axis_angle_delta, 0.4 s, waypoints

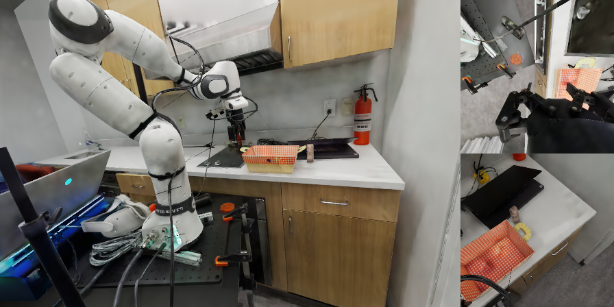R 220 297 377, 4 13 -99, 32 94 14, 88. Camera 268 -541 573, -11 96 -27, 99 8 -13

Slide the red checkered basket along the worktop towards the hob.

position: -0.8 -0.2 0.7; rotation: 0.25 -0.21 -0.95 1.4
